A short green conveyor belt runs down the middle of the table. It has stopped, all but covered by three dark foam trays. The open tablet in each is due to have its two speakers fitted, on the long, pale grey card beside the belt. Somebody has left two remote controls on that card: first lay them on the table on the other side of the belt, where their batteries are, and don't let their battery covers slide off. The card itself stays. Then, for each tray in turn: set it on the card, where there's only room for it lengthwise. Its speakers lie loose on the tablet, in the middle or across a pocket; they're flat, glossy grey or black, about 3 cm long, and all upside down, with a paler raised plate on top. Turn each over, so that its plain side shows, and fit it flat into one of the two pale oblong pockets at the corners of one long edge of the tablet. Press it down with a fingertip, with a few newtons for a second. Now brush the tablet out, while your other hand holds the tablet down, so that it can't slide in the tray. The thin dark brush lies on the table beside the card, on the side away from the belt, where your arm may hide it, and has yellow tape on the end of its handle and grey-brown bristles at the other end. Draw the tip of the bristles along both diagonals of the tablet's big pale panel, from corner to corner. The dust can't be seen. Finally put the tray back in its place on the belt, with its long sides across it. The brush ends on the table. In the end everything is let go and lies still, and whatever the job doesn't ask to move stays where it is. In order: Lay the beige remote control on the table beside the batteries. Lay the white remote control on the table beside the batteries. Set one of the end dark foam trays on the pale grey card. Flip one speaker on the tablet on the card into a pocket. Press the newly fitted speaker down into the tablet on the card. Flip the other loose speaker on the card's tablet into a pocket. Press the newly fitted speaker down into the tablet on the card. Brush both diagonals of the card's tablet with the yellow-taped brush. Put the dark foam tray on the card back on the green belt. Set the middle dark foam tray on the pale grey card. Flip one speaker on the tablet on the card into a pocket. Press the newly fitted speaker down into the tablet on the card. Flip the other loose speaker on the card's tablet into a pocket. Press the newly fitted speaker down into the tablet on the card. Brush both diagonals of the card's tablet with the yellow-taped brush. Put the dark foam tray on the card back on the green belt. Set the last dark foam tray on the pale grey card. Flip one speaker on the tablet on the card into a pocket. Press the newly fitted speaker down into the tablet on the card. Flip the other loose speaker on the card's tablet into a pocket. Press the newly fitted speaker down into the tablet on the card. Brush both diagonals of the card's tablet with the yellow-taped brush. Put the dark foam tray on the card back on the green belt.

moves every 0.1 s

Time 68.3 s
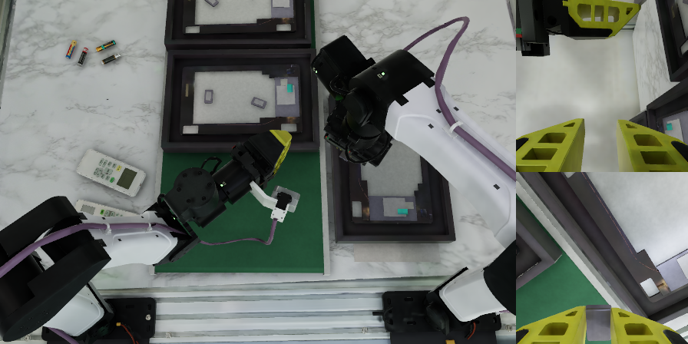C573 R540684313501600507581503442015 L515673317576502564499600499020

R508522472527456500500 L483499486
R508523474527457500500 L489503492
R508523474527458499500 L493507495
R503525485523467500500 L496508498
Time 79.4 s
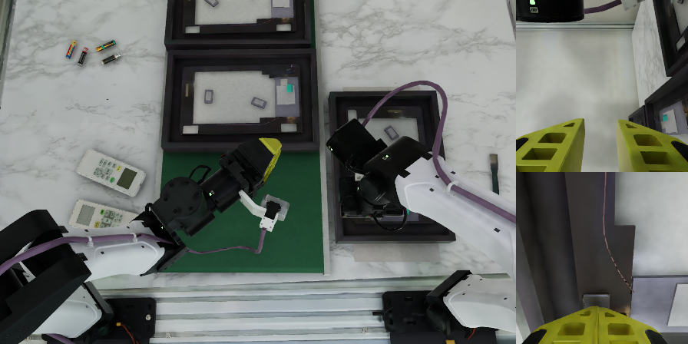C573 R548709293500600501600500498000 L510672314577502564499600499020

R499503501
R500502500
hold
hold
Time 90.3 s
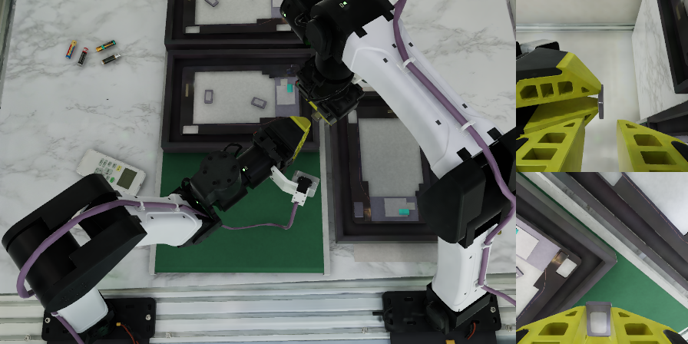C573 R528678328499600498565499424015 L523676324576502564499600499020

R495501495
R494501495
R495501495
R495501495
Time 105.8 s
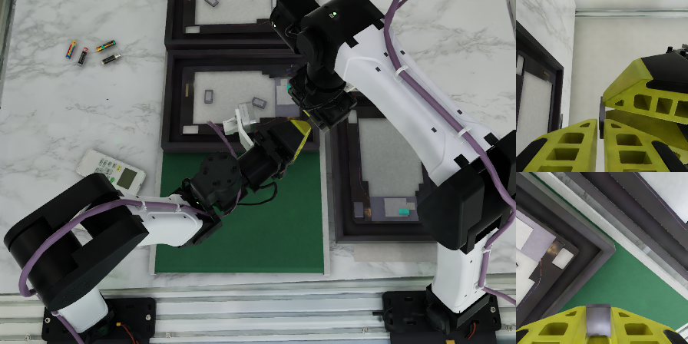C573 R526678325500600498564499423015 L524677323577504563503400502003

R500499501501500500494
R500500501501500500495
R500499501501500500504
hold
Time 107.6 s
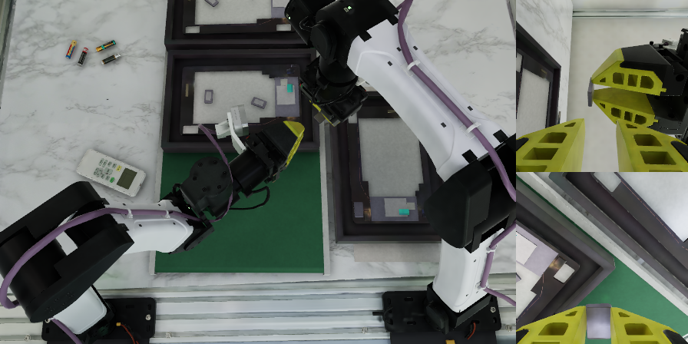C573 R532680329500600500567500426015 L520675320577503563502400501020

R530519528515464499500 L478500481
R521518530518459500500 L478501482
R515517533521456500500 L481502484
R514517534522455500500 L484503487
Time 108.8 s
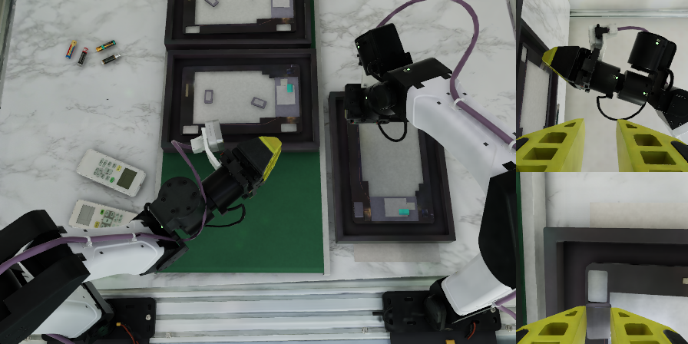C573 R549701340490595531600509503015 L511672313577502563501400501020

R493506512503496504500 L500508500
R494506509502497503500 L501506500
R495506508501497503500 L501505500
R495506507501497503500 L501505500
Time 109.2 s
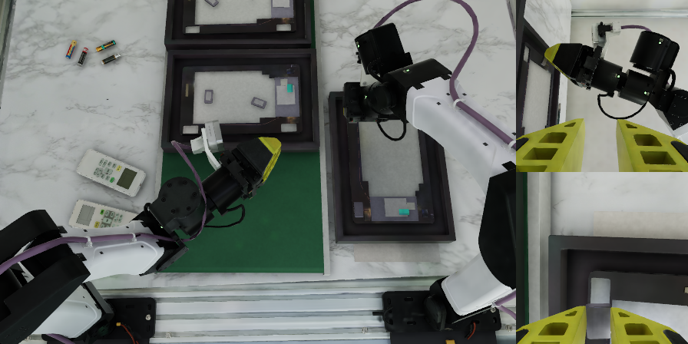C573 R548701341489594533599510504015 L511672313577502563502400501020

R496507506500498503500 L501505500
R497508504 L501504500
R499508501 L501502499
R499505500
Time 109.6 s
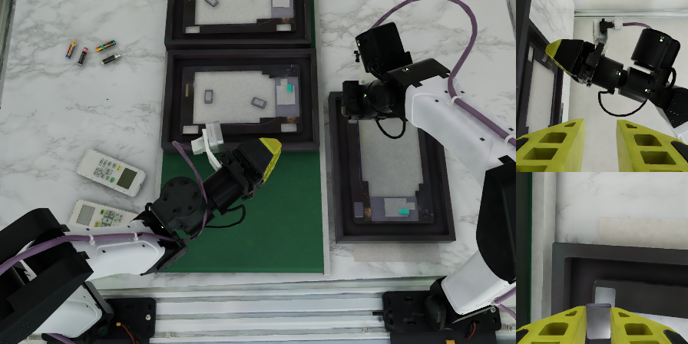C573 R547702343486594533599513506015 L511674313577503563503400502020

hold
hold
hold
R501504503502501498509
R501506505503501498500
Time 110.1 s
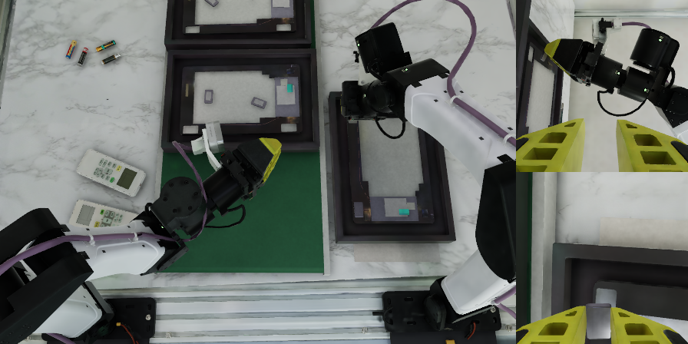C573 R547703343486593533599513506016 L511674313577503563503400502020

R500507506504501498500
R500508506503501497500
R501507506504502497500
R502505506503502497500
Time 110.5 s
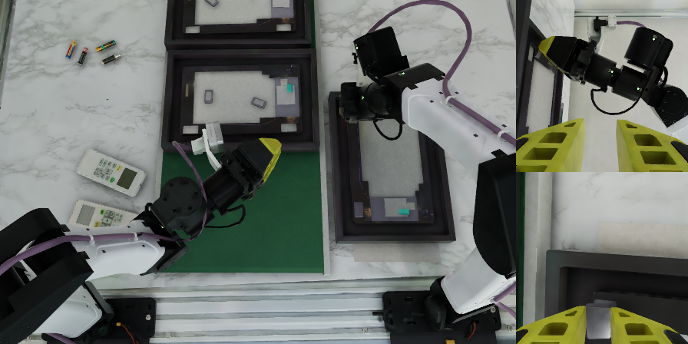C573 R547706344486593535599512506016 L511674313577503563503400502020

R502506503503502497500
R501506503502502498500
R502505501502502498500
R501502501502502498500
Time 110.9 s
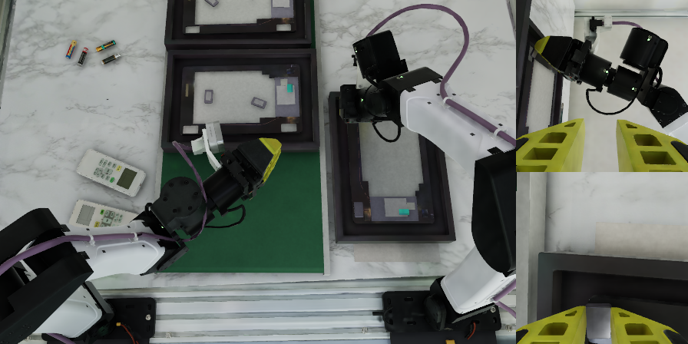C573 R547708344487593535599512506016 L511674313577503563503400502020

R501500501502502498500
R501499502501502498500
R501499502501502498500
R501499501501502498500
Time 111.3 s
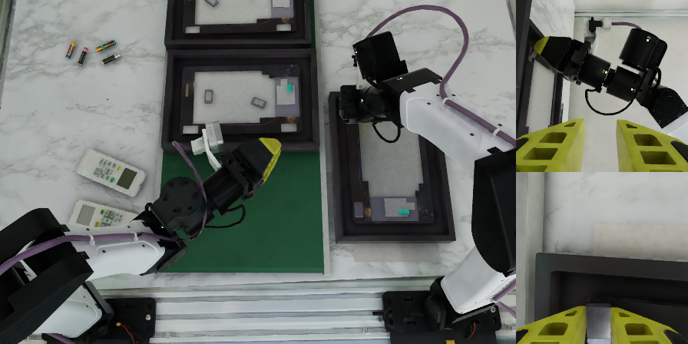C573 R548708345487592536599512506016 L511674313577503564503400502020

hold
hold
R500500501
R500502501
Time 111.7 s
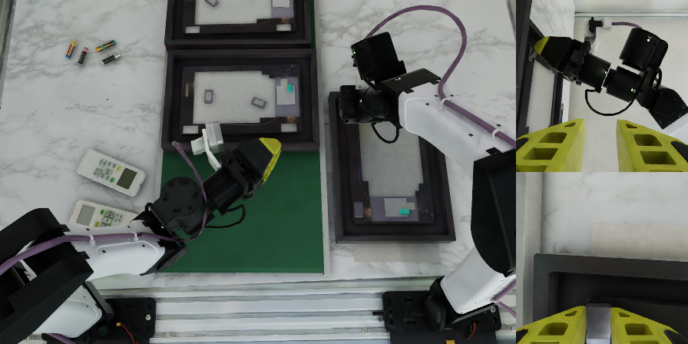C573 R548708345489592536599510505016 L511674313577503564503400502020

R500502501
R500502501
hold
hold
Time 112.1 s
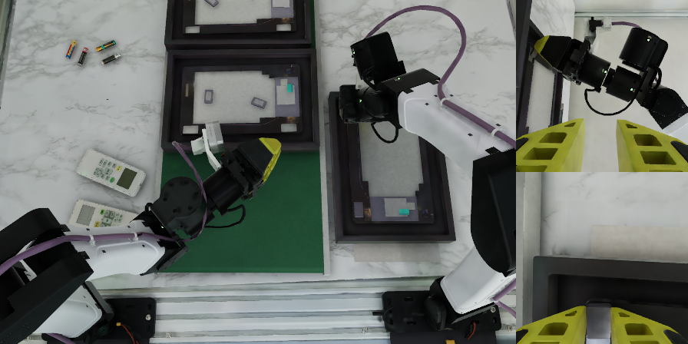C573 R548708345489592537599510504016 L511674313577503564503400502020

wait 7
R501501498
R502501496
R504500496
R506500494
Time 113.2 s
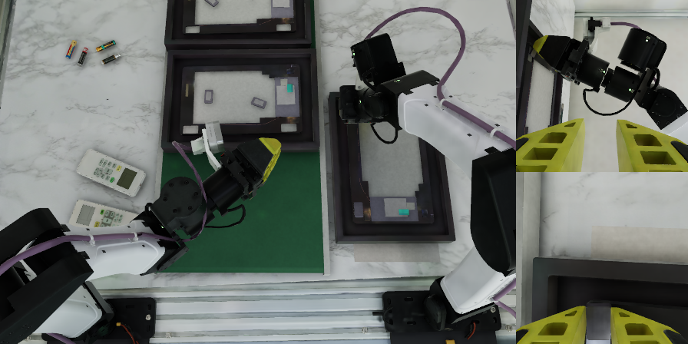C573 R548709345489592538599510505016 L511674313577503564503400502020

R506500492
R504499490
R504498488
R504498486
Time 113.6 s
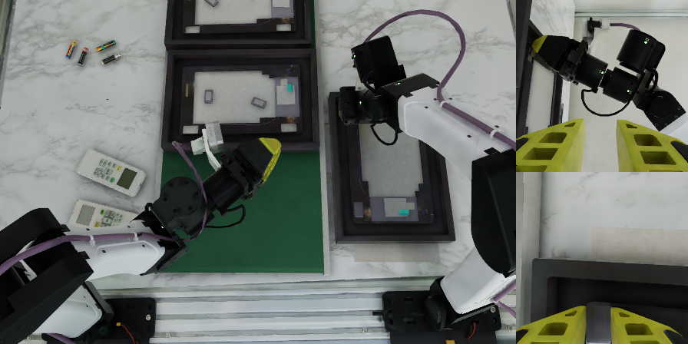C573 R548709345488591539599511505016 L511674313577503564503400502020

R505498486
R505498487497500499500
R506498487496500498500
R506498487496500498500
R506498487496500498500
R506498487496500498500
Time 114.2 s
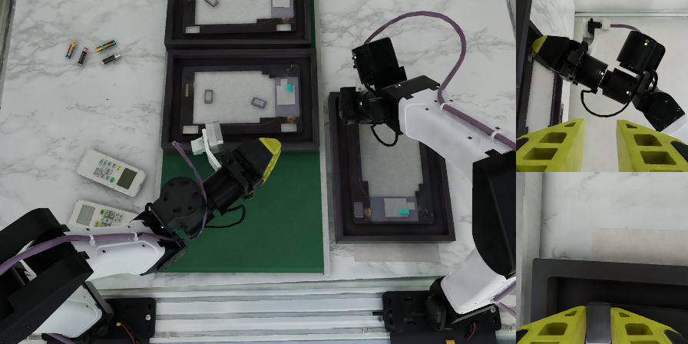C573 R548709345488591540599511505016 L511674313577503564503400502020

R505498488497500499500
R505498489497500499500
R504498491497500499500
R503498495
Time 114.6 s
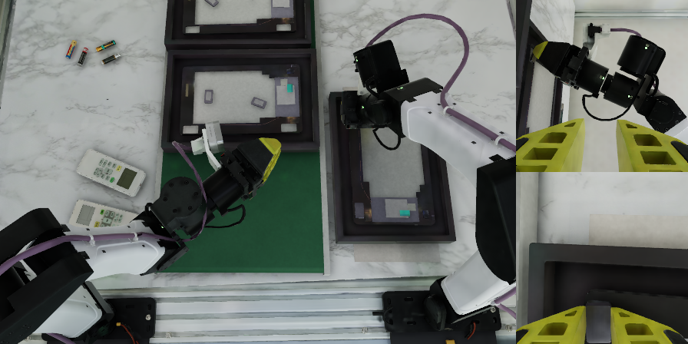C573 R548709343488592538599511505016 L511674313577503564503400502020

R502499498
hold
hold
hold
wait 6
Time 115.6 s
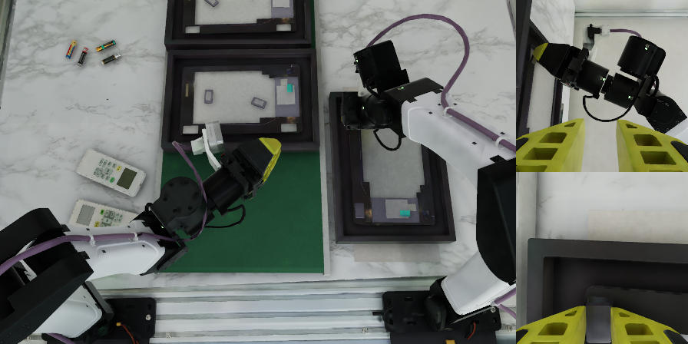C573 R549709342488592537599511505016 L511674313577503564503400502020

R500499501500500499514
R500499501500500499506
hold
R499499504
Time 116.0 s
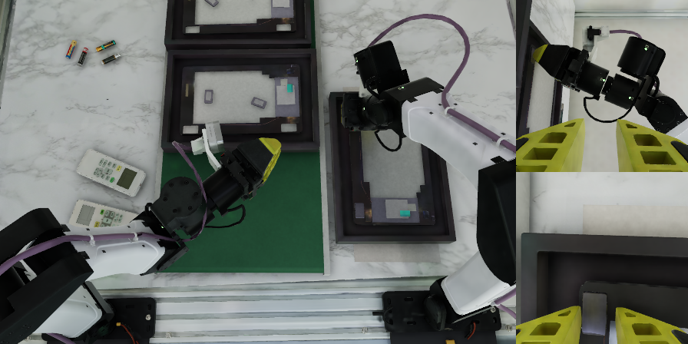C573 R550709341490593536600509504022 L511674313577503564503400502020

R497498504
R497498504
R498498505
R498498505
R497498505
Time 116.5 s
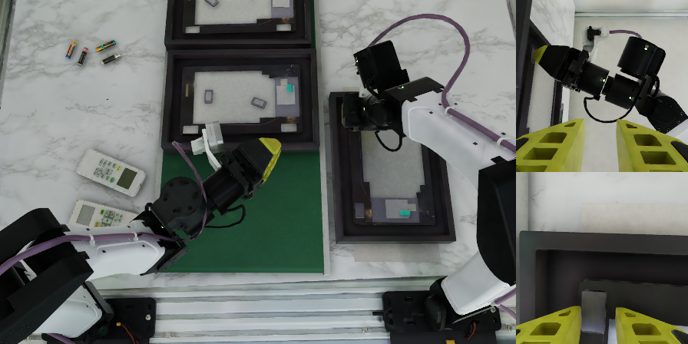C573 R550709341490593536600509504022 L511674313577503564503400502020

R496494504498500500511
R497490503495500499511
R496492502486501497506
R496502497476502494500
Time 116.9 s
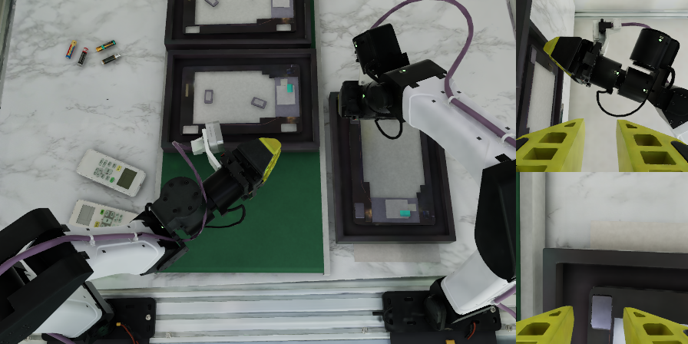C573 R548703345491594532600508504032 L511674313577503564503400502020

R497512490470503492500
R499516481467503492500
R501514475474503494500
R501512475482502496500
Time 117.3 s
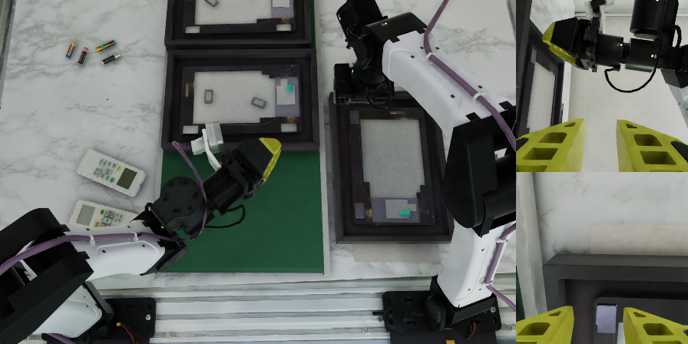C573 R548704346498599512600501501032 L511674313577503564503400502020

R501511477488502498500
R498510485492502499500
R497509490494502500500
R496509493495502500500
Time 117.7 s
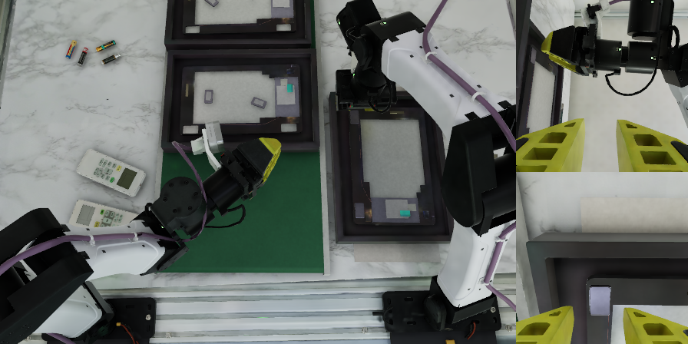C573 R549704342500600506600499500032 L511674313577503564503400502020

R496508495496501501500
R496506497497501501500
R497503499
R498500500
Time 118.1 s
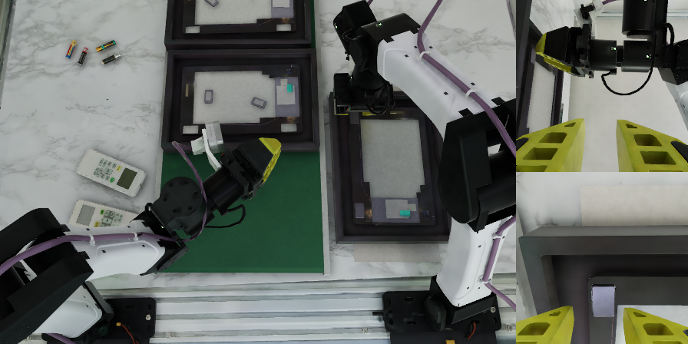C573 R548706341500600503600500499032 L511674313577503564503400502020

hold
hold
hold
hold
R500500500500500500467
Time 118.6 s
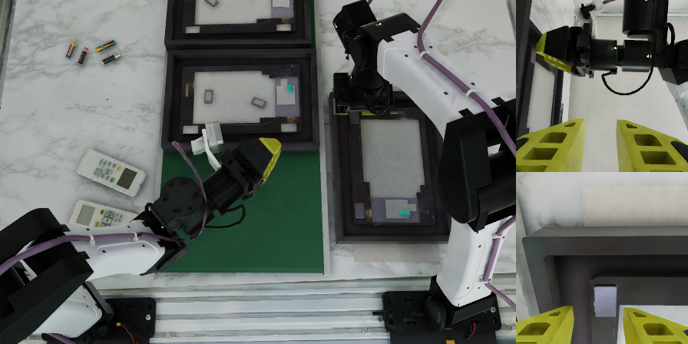C573 R548706341500600503600500499023 L511674313577503564503400502020

R500500500500500500467
R500500500500500500487
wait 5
R502502500
R503505500
R504507500
R505509500
R505512500
R505514500
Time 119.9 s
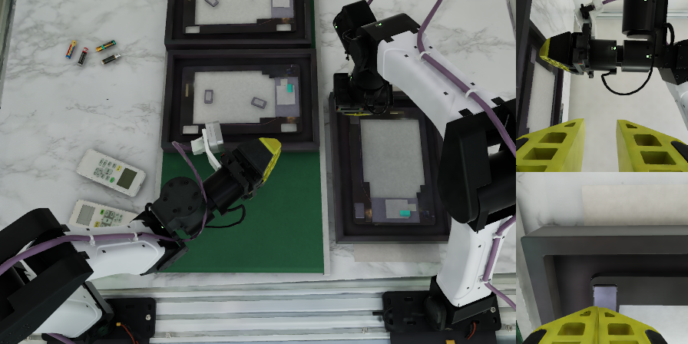C573 R548706341500600502600500499000 L511674313577503564503400502020

R504514500
R503511501
R503509502
R503508502
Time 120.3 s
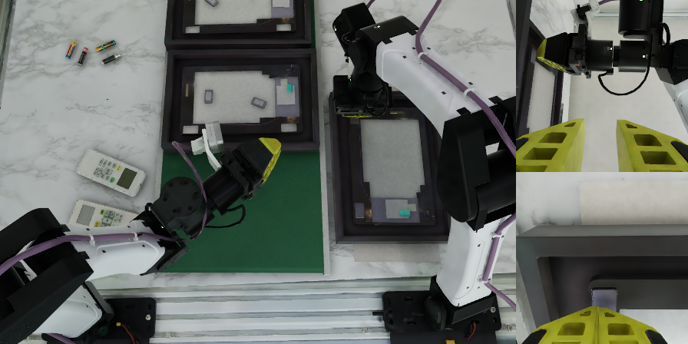C573 R548708340500600502600500499000 L511674313577503564503400502020

R504508502
R504507502
R503506501
R502503502
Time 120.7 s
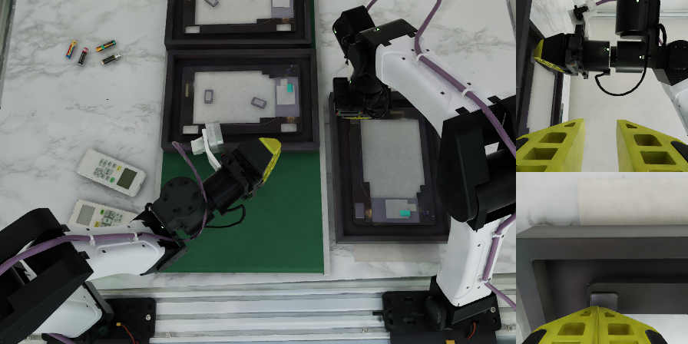C573 R548709340500600502600500499000 L511674313577503564503400502020

R502502502
R502502501
R502501501
hold
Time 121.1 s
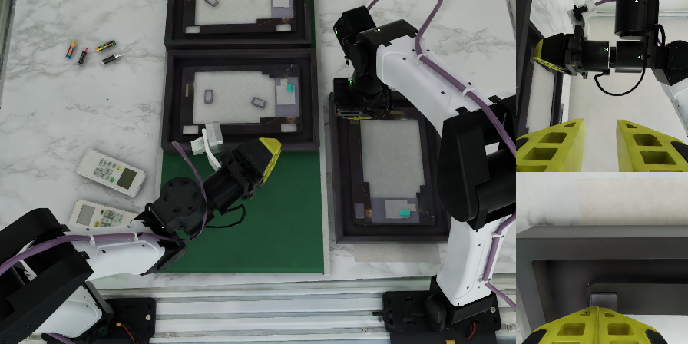C573 R548709340499600502600501499000 L511674313577503564503400502020

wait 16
R501497500
R501494500
R502486501
R501478501
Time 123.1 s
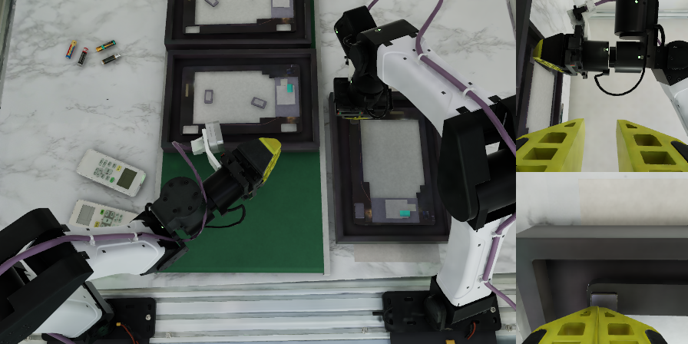C573 R548709340499600502600501500000 L511674313577503564503400502020

R503464501502500499528
R504450499502500499528
R528453483510501498519
R552458467518502498500
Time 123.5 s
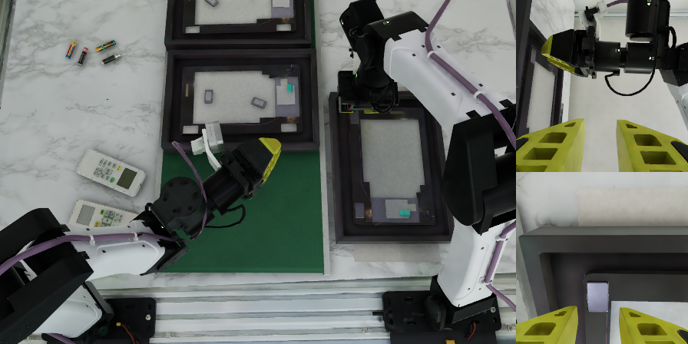C573 R552704338499600504600501499027 L511674313577503564503400502020

R572464456526502497500
R576467467534502498500
R572472479539500498500
R569475483539499497500
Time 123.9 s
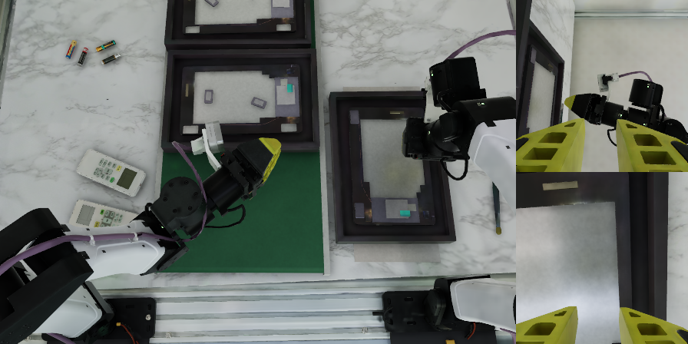C573 R579700319503596527600500491027 L511674313577503564503400502020

R569475484539498496500
R567473484539496496500
R563474484538493495500
R559475485538490494500
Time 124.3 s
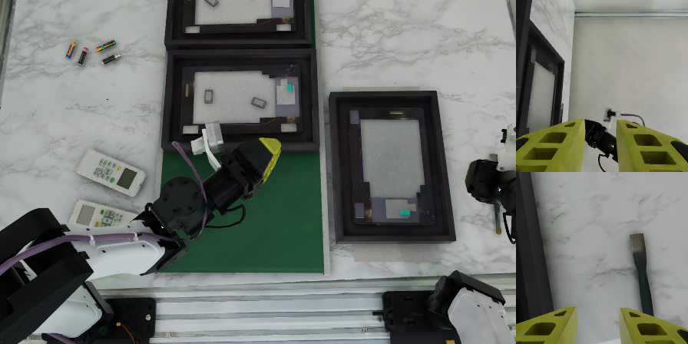C573 R607699306511584553597502478027 L511674313577503564503400502020

R536488496531486494500
R516498506525484493500
R497502518519482493500
R497502520515486493500
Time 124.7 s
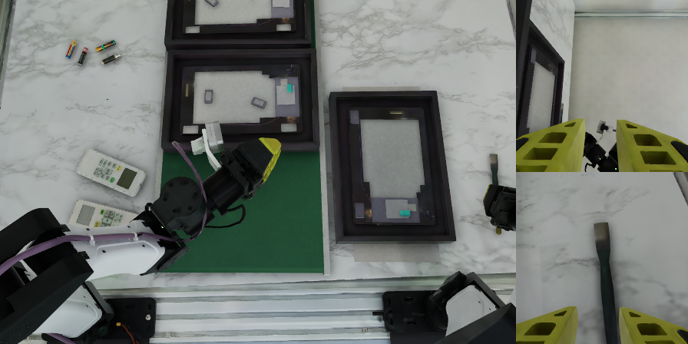C573 R613705301508576565598505482027 L511674313577503564503400502020

R502492519512491493500
R504484517511493493500
R504480516510495494500
R502482513509496496500
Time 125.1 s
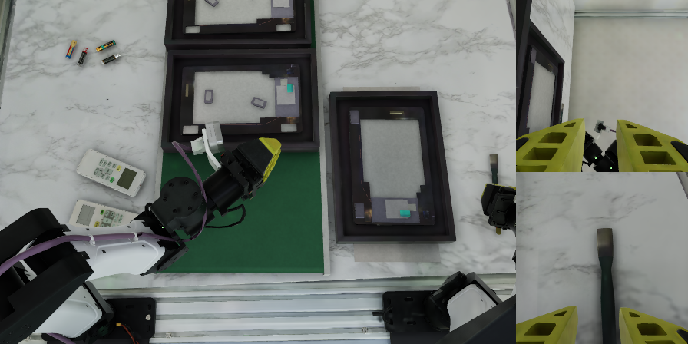C573 R613707303507572569599502487027 L511674313577503564503400502020

R501484511508496497500
R500485510507496497500
R500486509506497497500
R501489507504498498500
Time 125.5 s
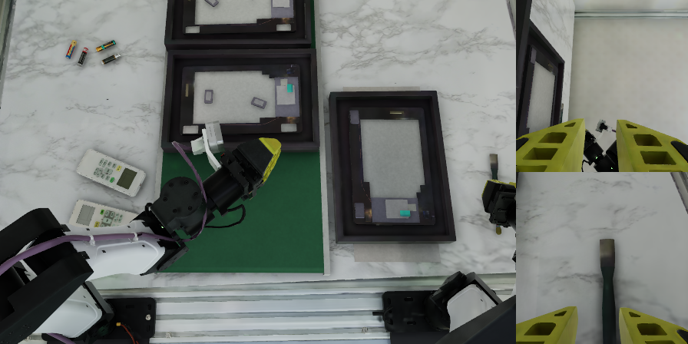C573 R613705305506569572599502490027 L511674313577503564503400502020

R501490505503499498500
R502493503
R502494502
R502496502
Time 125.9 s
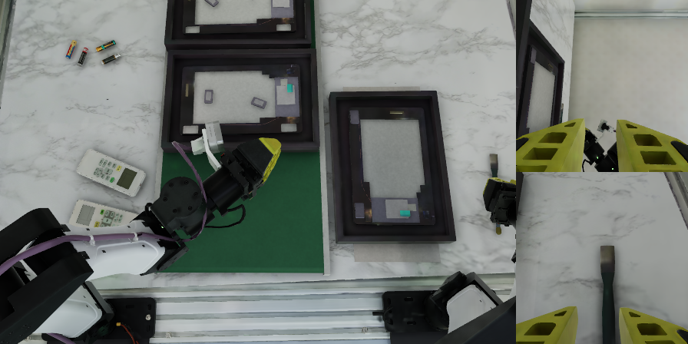C573 R613704305506568573600501491027 L511674313577503564503400502020

R502497502
R502498501
hold
hold
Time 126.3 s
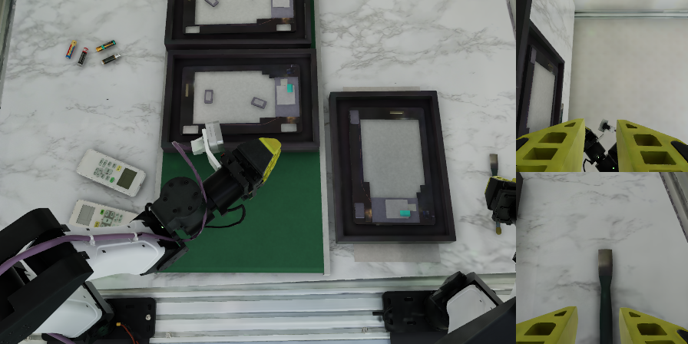C573 R614703306507567574600500491027 L511674313577503564503400502020

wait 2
R502507501
R504514502
R504514502
R503518501
